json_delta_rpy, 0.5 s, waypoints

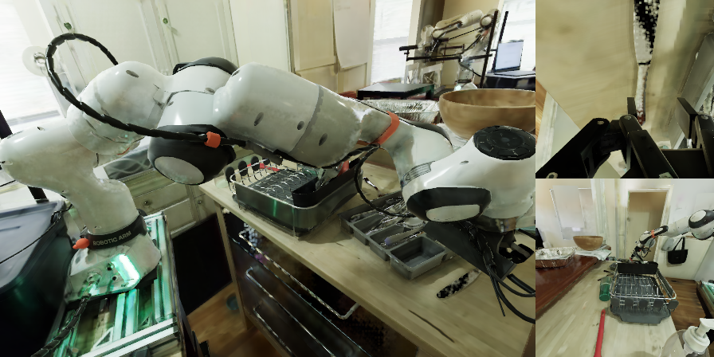R 747 -391 50, 45 15 -88, -7 99 14, 38. Camera 178 -643 496, 30 85 -43, 92 -38 -11

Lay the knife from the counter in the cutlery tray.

{"arm": {"position": {"x": -2.1, "y": -3.2, "z": -35.9}, "rotation": {"roll": -0.1, "pitch": 0.3, "yaw": 1.4}}}
